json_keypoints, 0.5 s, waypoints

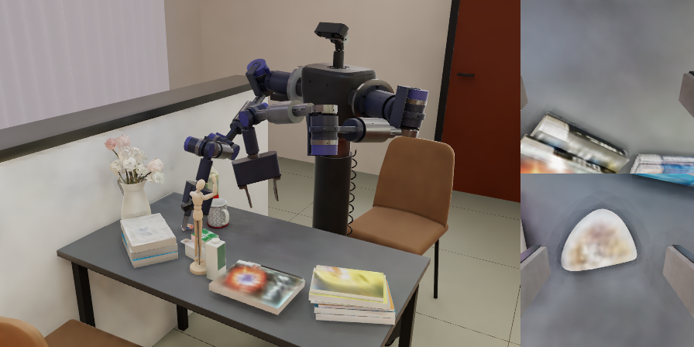R 612 -58 58, 33 4 -94, 5 -100 -2, 68. L 410 144 196, -17 11 -98, -90 39 20, 89. Camera 1327 1480 891, -53 -78 -34, -83 56 0
{"right": {"points": [571.7, -62.2, 171.0, 609.7, -14.1, 58.9, 613.9, -101.5, 57.0]}, "left": {"points": [429.6, 131.2, 314.0, 360.5, 165.7, 207.1, 458.9, 122.7, 185.6]}}

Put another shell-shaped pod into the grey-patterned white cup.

{"right": {"points": [593.7, -41.2, 183.3, 643.6, -15.3, 68.8, 606.1, -93.4, 67.6]}, "left": {"points": [432.7, 132.2, 316.1, 363.5, 166.2, 209.0, 462.5, 123.3, 187.8]}}
